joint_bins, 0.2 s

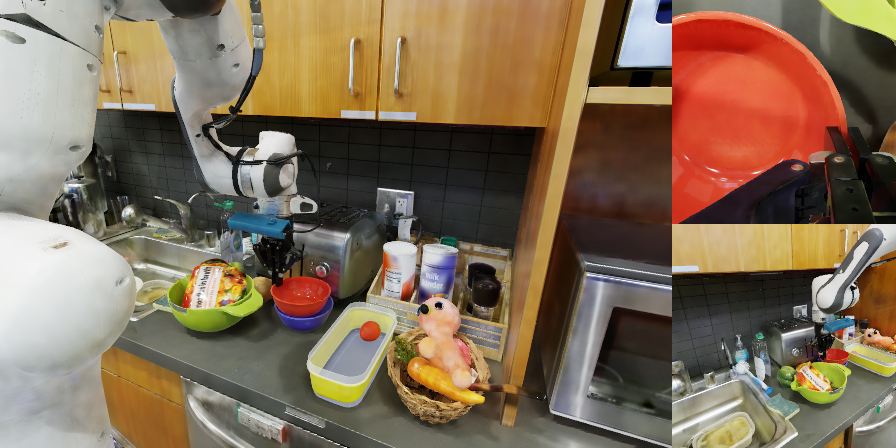R joints 9 17 7 -129 -3 143 11, 510 151 94, -5 0 -100, -11 99 0, 6. Camera -78 -382 502, 80 51 -32, 54 -84 2

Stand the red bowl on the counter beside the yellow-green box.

129 102 128 107 130 128 127 0
